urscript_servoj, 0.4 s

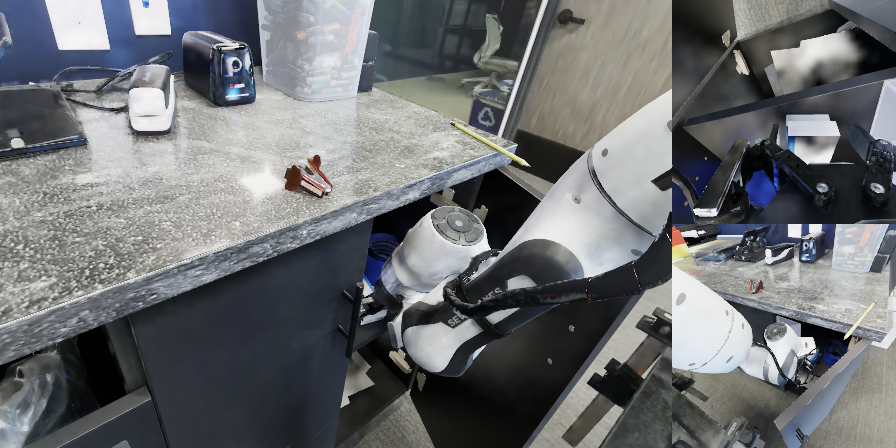R joints -4 101 -4 -54 -12 179 22, 717 -75 33, 39 -9 -92, 23 97 0, 76. Camera 353 344 612, 64 -52 -56, -58 -81 9
servoj([-0.0782, 1.7628, -0.0728, -0.9352, -0.2091, 3.1204, 0.3856])
rq_move(27)

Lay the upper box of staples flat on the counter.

servoj([-0.0763, 1.7520, -0.0757, -0.9440, -0.2095, 3.1160, 0.3877])
rq_move(26)
